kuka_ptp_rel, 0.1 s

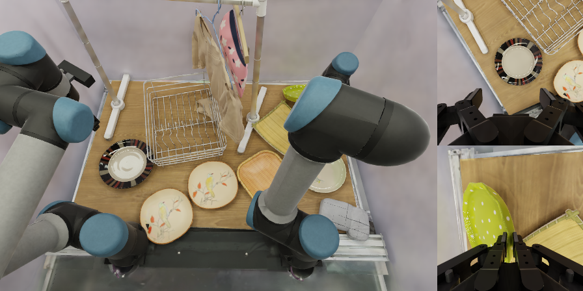R joints -208 -75 117 -145 -82 63, 572 -415 117, 28 2 -96, -96 -1 -28, 8. L joints -197 -123 114 -84 -86 14, 300 376 357, 8 5 -100, -50 -86 -9, 85. Camera -118 -35 981, 47 2 -88, 1 -100 -1

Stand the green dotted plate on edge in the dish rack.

R: PTP_REL {A1 0.22, A2 -0.42, A3 -0.80, A4 1.98, A5 -0.45, A6 0.32}
R: GRIP(0.0)
